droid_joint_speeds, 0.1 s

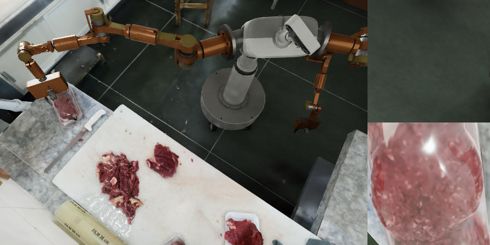R joints 40 -33 11 -36 98 97 -88, 362 -1081 75, 24 9 -97, 34 -94 0, 84. L joints 73 98 -94 -82 9 44 -16, 376 462 -520, 23 -1 -97, 0 -100 1, 84. Base. Head -47 40. Camera 947 -459 1141, -38 1 -93, 4 100 0

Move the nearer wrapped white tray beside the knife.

[-0.13, 0.00, 0.14, 0.01, 0.02, 0.08, 0.00, 0.00, 0.00, 0.00, 0.00, 0.00, 0.00, 0.00, 0.00, 0.00, 0.000, 0.000, 0.00, 0.00, 0.00]
